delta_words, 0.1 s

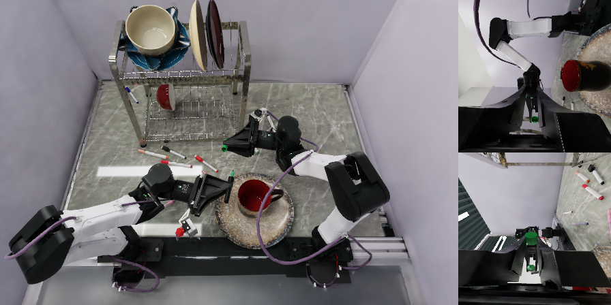R 9 727 462, -98 2 20, 2 100 -3, 25. L 7 718 304, 97 -1 -23, 1 100 1, 26. Camera 956, 2 86 51, 100 -2 0

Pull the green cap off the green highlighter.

R right 3 up 2 away 3 tipaway 0 close 25 L left 2 down 7 near 4 tipnear 1 cw 1 close 26
